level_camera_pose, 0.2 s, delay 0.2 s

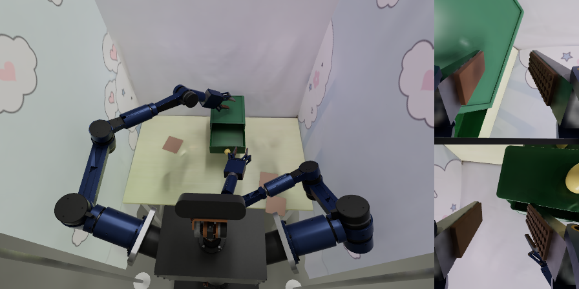R 104 1038 606, 27 34 90, -96 17 23, 46. L 54 996 864, 68 64 35, 57 -77 30, 45. Camera 1282, -1 85 52, 100 1 0
R526760402527534590404517523046 L514749466568564535557423530045

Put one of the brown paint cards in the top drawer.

R527762401531536588405521524045
